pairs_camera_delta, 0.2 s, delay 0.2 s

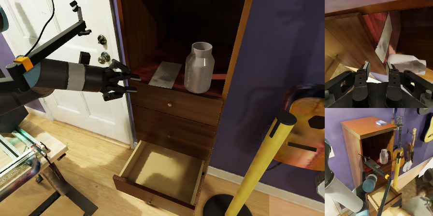R -93 -78 632, 83 4 56, 36 -80 -48, 34. Camera 418, -1 -74 -67

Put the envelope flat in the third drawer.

position x=+3 y=+5 z=+9 rotation rx=+2.2 ry=-1.1 rz=-5.8 grip=-1
